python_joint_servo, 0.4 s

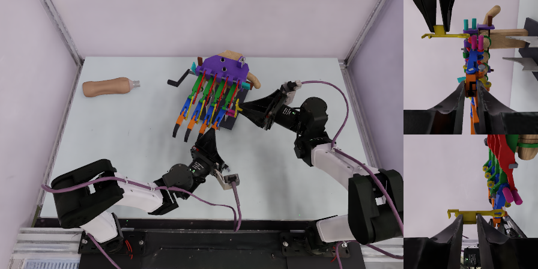R joints 12 80 39 41 -45 90, 327 -86 262, 54 84 -1, -1 0 -100, 17. L joints -63 91 25 70 -24 93, 268 3 204, 78 -63 7, 7 -2 -100, 14. Camera -174 18 958, 51 2 -86, 2 -100 -1
right.servo_j([0.211, 1.404, 0.678, 0.716, -0.791, 1.579])
right.gripper.move(0.017)
left.servo_j([-1.093, 1.590, 0.439, 1.218, -0.424, 1.631])
left.gripper.move(0.014)

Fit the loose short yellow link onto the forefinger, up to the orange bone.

right.servo_j([0.249, 1.449, 0.723, 0.743, -0.744, 1.546])
right.gripper.move(0.000)
left.gripper.move(0.000)
